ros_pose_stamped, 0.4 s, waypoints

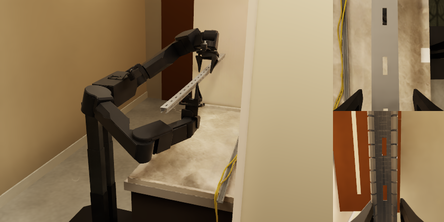R 520 -62 347, -1 25 97, -100 0 -1, 26. L 520 136 366, 0 -46 -89, -100 0 0, 54. Base. Camera 944 -1593 805, -32 88 -34, 94 34 0
right_pose: {position: {x: 0.5201, y: -0.0616, z: 0.3474}, orientation: {x: -0.091, y: 0.085, z: 0.702, w: 0.701}}
right_gripper: {position: 0.0261}
left_pose: {position: {x: 0.5204, y: 0.1361, z: 0.3657}, orientation: {x: 0.686, y: -0.688, z: 0.168, w: 0.170}}
left_gripper: {position: 0.0539}
base: {forward: 0.0000, left: 0.0000, turn_left: 0.000}

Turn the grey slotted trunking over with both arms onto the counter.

right_pose: {position: {x: 0.5201, y: -0.0616, z: 0.3474}, orientation: {x: -0.090, y: 0.084, z: 0.702, w: 0.701}}
right_gripper: {position: 0.0000}
left_pose: {position: {x: 0.5216, y: 0.1357, z: 0.3644}, orientation: {x: 0.687, y: -0.687, z: 0.165, w: 0.169}}
left_gripper: {position: 0.0551}
